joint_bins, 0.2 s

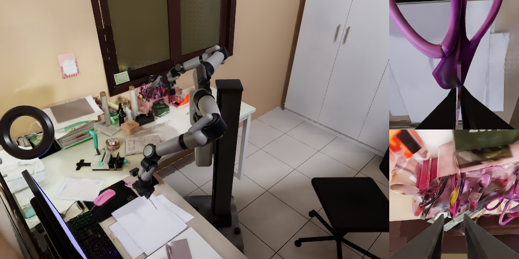R joints -86 117 -96 -113 -53 -8 -45, 263 -576 199, 27 -58 -77, 92 40 2, 25. L joints -80 94 -92 -117 28 41 -47, 310 382 109, 1 -7 -100, -79 -61 3, 5. Torso joints 530. Base. Camera 127 1309 1111, -3 -82 -56, -100 4 0

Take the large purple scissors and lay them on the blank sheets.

128 127 128 128 128 128 128 75 134 128 127 137 125 125 134 4 128 128 128 128
